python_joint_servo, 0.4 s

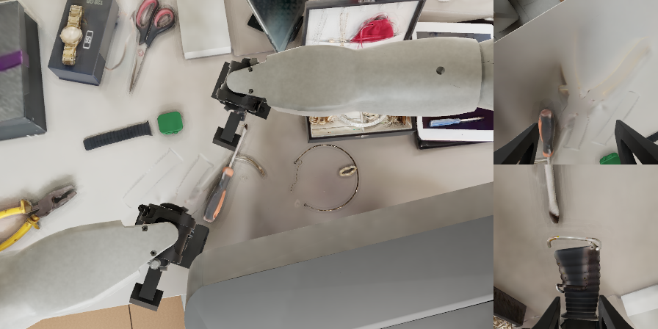R joints -55 -33 92 103 46 -23 78, 475 -14 61, 26 -9 -96, 57 82 8, 30. L joints 45 62 -92 -139 -54 -39 84, 237 172 128, 5 10 -99, 52 85 11, 63. Camera 161 60 992, 19 -5 -98, -23 -97 0
right.servo_j([-0.954, -0.567, 1.600, 1.790, 0.805, -0.406, 1.359])
right.gripper.move(0.030)
left.servo_j([0.793, 1.090, -1.610, -2.432, -0.936, -0.685, 1.458])
left.gripper.move(0.063)

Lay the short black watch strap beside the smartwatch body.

right.servo_j([-0.978, -0.590, 1.651, 1.835, 0.903, -0.171, 1.258])
right.gripper.move(0.000)
left.gripper.move(0.064)
